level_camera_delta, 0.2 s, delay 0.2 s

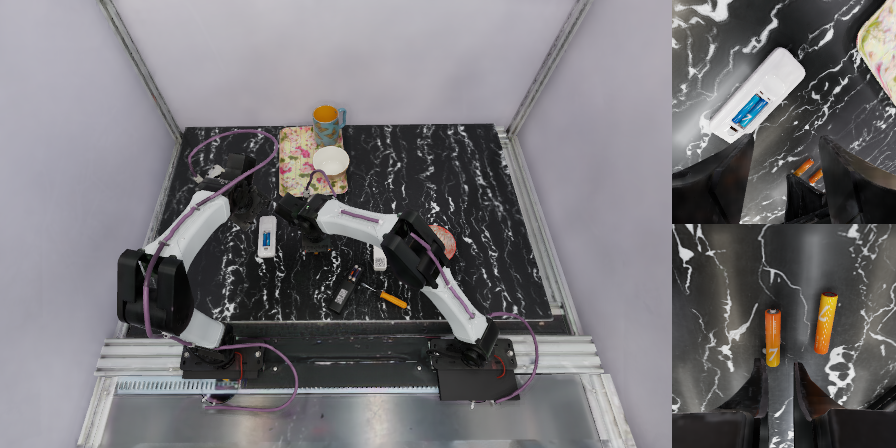R -66 936 460, 1 95 32, 100 -3 4, 20. L -226 827 519, -14 87 48, 62 -30 72, 51. Camera 958, -1 86 50, 100 1 0

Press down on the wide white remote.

R478434501528468513480 L502512494486481491501
